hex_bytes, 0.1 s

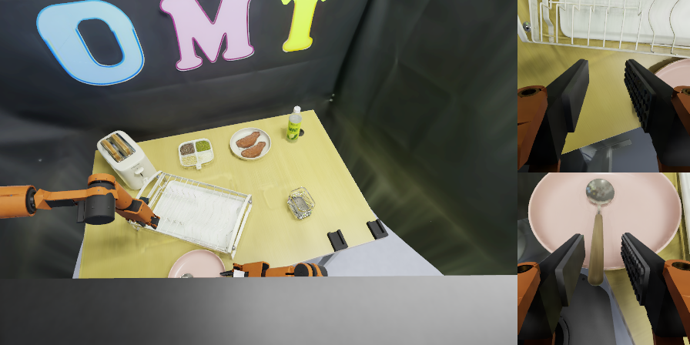R -110 912 175, -73 68 7, 10 0 99, 32. L -356 782 325, -6 99 11, 98 8 -19, 31. Base. Camera 983, 1 82 57, 100 -1 0

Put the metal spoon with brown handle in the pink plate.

8177FF7308008008008898008008008008008008E8800800800
